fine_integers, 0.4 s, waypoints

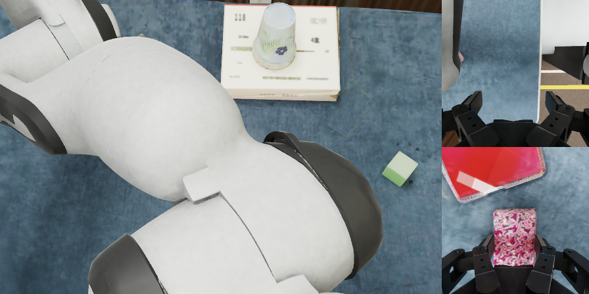R 599 200 30, 0 -1 -100, -89 -46 0, 53. L 336 243 320, 3 0 -100, -100 3 -3, 85. Camera 163 -74 845, 41 4 -91, 10 -100 0
59900,20002,2969,26775,-16315,47,5340,33557,24292,31982,-21738,22393,-340,8494

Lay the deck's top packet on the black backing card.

59639,19765,3875,26846,-16351,-26,1351,33555,24293,31979,-21739,22393,-339,8497
